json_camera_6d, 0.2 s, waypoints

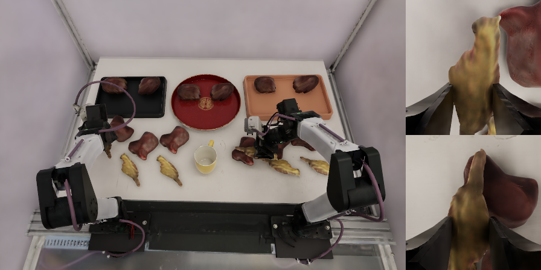R 192 56 953, -68 33 66, 11 -84 53, 40. L -379 23 991, -43 -3 90, 77 -53 35, 42. Camera 939, -1 -50 -87
{"right": {"position": [0.192, 0.056, 0.953], "rotation": [-0.728, -0.434, -0.530, 0.112, -0.838, 0.533], "gripper": 0.040}, "left": {"position": [-0.379, 0.023, 0.991], "rotation": [-0.469, -0.845, -0.258, 0.769, -0.534, 0.350], "gripper": 0.042}}

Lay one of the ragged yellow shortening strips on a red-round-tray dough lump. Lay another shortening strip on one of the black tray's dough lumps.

{"right": {"position": [0.175, 0.004, 0.966], "rotation": [-0.703, -0.474, -0.531, 0.202, -0.848, 0.489], "gripper": 0.037}, "left": {"position": [-0.384, -0.030, 0.996], "rotation": [-0.475, -0.819, -0.321, 0.752, -0.568, 0.334], "gripper": 0.041}}
